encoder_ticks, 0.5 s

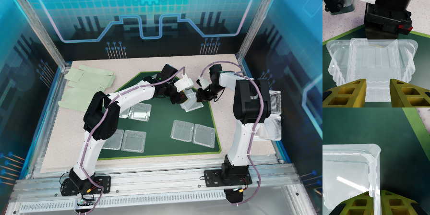R joints 0 117 78 -41 -21 -13, 408 -246 18, 16 36 -92, 28 -91 -30, 5. L joints -44 129 106 -25 21 21, 377 -149 109, 19 -69 -70, -96 -28 1, 25. Camera -136 -6 824, 53 -3 -85, -6 -100 0
2044,3378,2938,1578,1814,1904,5,1543,3513,3250,1767,2290,2285,25

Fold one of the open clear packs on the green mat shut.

2042,3383,2950,1559,1802,1897,0,1543,3517,3274,1746,2273,2277,25
